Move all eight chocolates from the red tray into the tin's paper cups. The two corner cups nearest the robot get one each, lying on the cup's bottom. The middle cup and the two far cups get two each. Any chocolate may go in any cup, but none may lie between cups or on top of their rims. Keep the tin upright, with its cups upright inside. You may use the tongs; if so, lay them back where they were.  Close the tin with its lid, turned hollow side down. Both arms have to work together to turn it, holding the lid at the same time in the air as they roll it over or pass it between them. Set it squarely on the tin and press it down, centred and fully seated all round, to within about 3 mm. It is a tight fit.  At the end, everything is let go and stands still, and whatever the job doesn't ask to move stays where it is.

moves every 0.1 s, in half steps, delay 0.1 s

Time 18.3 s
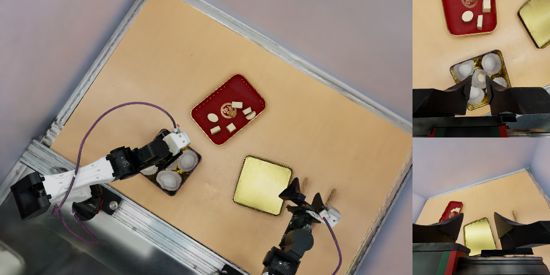C582 R578812261546520586579534450081 L477845290557576532553496415037

L566498546508566516500
L570496549508568514500
L569496547508568514500
L567496548508566514500
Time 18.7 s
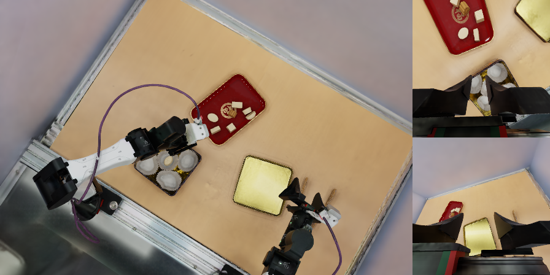C582 R578812261546520586579534450081 L487845300556581519530502405037

L566498546508566514500
L562500544507566515500
L556508541505566516500
L551514537503566517500
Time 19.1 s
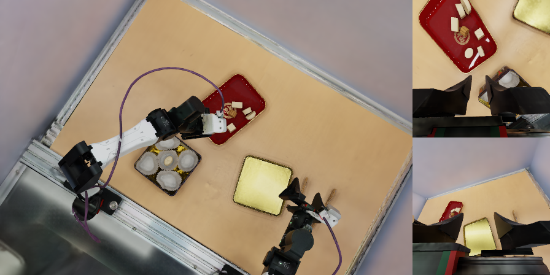C582 R578812261546520586579534450081 L499844311554584508504507400037

L528514515501550513500
L519522507499548514500
L513526502498544513500
L520524506499542510500
